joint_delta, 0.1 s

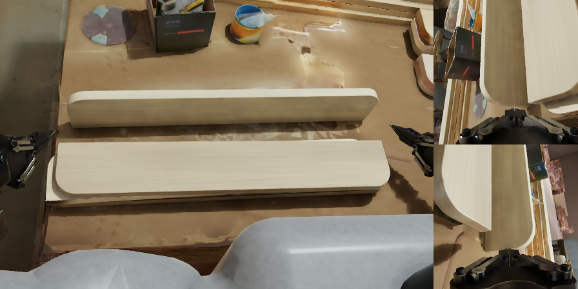R joints -113 50 63 123 -32 27 -18, 380 -284 72, 80 49 -36, 41 1 91, 0. L joints 67 28 31 -118 4 -18 -43, 360 367 73, 77 -44 -46, -52 -1 -86, 0. Camera -15 205 741, 46 -16 -87, -7 -99 15

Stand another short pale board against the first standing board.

R468511526519512506488500 L500510527498518501472500
